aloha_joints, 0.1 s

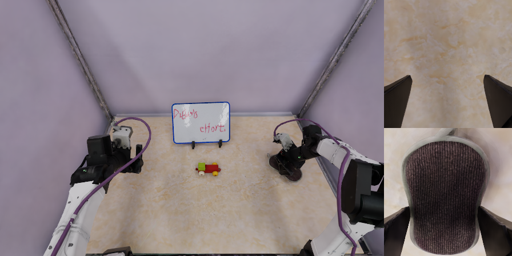R joints -13 107 75 -43 -20 -52, 379 -358 51, 30 29 -91, 67 -74 -1, 80. L joints 7 66 57 -31 13 11, 329 318 194, 75 -12 -65, -17 -99 0, 87. Camera -46 72 813, 66 1 -75, 0 -100 -1
[0.120, 1.156, 0.992, -0.547, 0.225, 0.192, 0.99, -0.223, 1.863, 1.312, -0.752, -0.346, -0.909, 0.91]

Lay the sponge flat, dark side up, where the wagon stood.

[0.120, 1.156, 0.992, -0.547, 0.225, 0.192, 1.00, -0.220, 1.819, 1.308, -0.781, -0.335, -0.900, 0.69]
